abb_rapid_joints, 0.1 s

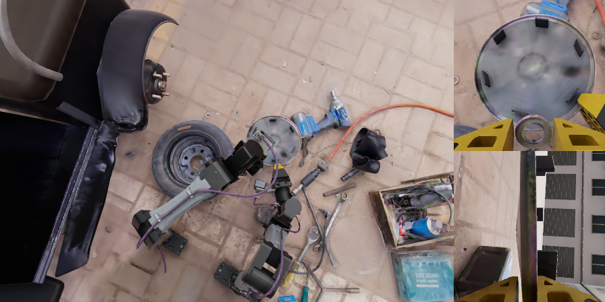R joints -1 106 37 60 -40 -97, 439 -78 145, 77 63 -12, 8 9 99, 7. L joints -23 97 98 -47 -5 -5, 430 7 280, 66 -20 -72, -28 -96 1, 21. Camera 197 -24 1295, 17 12 -98, 50 -86 -1
T_ROB_R: MoveAbsJ [-1.0,106.1,37.2,60.1,-39.9,-96.7], vmax, fine, tool0;
T_ROB_R: g_MoveTo 7.0;
T_ROB_L: MoveAbsJ [-23.2,97.3,98.0,-47.3,-4.7,-5.4], vmax, fine, tool0;
T_ROB_L: g_MoveTo 20.6;

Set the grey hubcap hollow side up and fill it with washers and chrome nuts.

T_ROB_R: g_MoveTo 0.0;
T_ROB_L: MoveAbsJ [-22.0,106.3,105.6,-48.7,-3.8,-4.5], vmax, fine, tool0;
T_ROB_L: g_MoveTo 0.0;
